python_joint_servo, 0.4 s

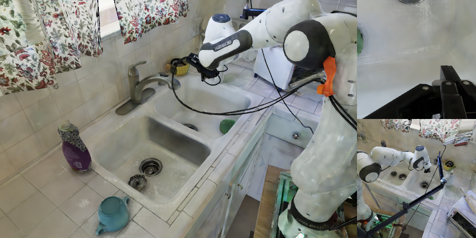R joints -47 16 7 -111 -9 146 69, 522 -459 125, 22 -26 -94, 94 -18 27, 0. Camera 214 564 761, 30 -70 -64, -92 -39 0
arm.servo_j([-0.828, 0.274, 0.120, -1.942, -0.157, 2.556, 1.212])
arm.gripper.move(0.000)

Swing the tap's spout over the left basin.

arm.servo_j([-0.817, 0.377, 0.253, -1.680, 0.034, 2.371, 1.188])
